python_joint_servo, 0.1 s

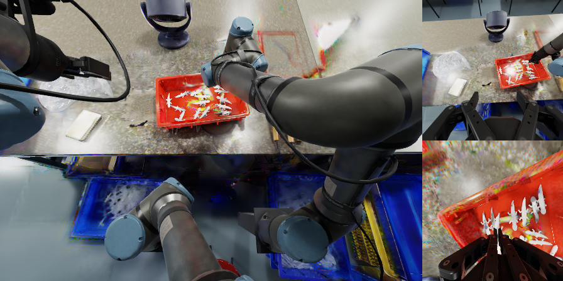R joints -64 -121 -92 -51 97 133, 654 -43 71, 4 14 -99, -96 28 1, 5. L joints -46 -54 -109 -85 71 42, 381 306 428, 50 -1 -86, -3 -100 -1, 88. Camera 80 6 753, 37 1 -93, 1 -100 0
right.servo_j([-1.115, -2.108, -1.599, -0.882, 1.688, 2.321])
right.gripper.move(0.005)
left.servo_j([-0.807, -0.946, -1.910, -1.476, 1.238, 0.726])
left.gripper.move(0.088)

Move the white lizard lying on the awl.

right.servo_j([-1.165, -2.136, -1.618, -0.773, 1.795, 2.238])
right.gripper.move(0.000)
